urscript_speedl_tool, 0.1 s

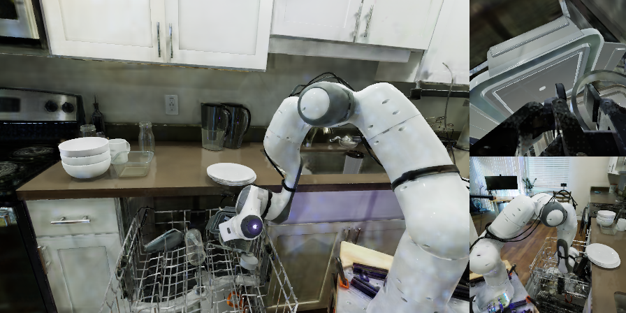R 44 632 855, -10 58 81, 92 37 -15, 22. Camera 419, 2 34 94, 100 -6 0

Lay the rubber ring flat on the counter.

speedl(in_tool([0.000, 0.000, 0.000, 0.00, 0.00, 0.00]), a=5)
rq_move(189)
